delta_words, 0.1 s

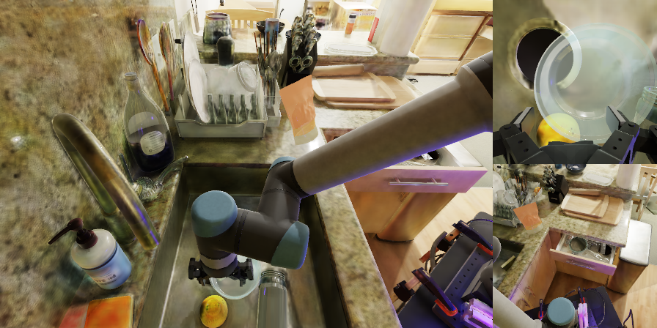R -44 608 234, 1 100 0, 100 -1 -1, 85. Camera 502, 2 68 74, 100 -2 0

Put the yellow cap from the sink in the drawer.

R left 2 up 21 near 2 tipnear 2 cw 1 tipleft 1 open 1
